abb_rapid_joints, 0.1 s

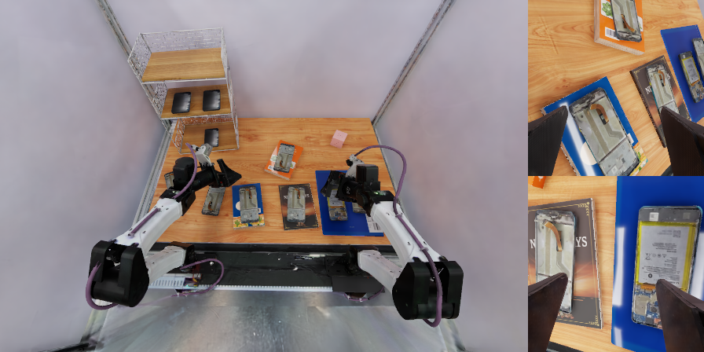R joints 3 60 35 -26 -14 15, 263 -252 104, 62 26 -74, -1 -94 -34, 84. L joints -9 64 32 6 30 -25, 302 156 166, 68 -63 -38, -35 -73 59, 84. Camera -114 11 864, 51 2 -86, 2 -100 -1
T_ROB_R: MoveAbsJ [2.6,60.2,35.0,-25.5,-14.2,15.1], vmax, fine, tool0;
T_ROB_R: g_MoveTo 84.0;
T_ROB_L: MoveAbsJ [-9.2,63.7,31.5,5.9,30.2,-24.9], vmax, fine, tool0;
T_ROB_L: g_MoveTo 84.0;

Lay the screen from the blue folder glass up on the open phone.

T_ROB_R: MoveAbsJ [-6.9,58.0,35.9,-29.6,-17.7,5.5], vmax, fine, tool0;
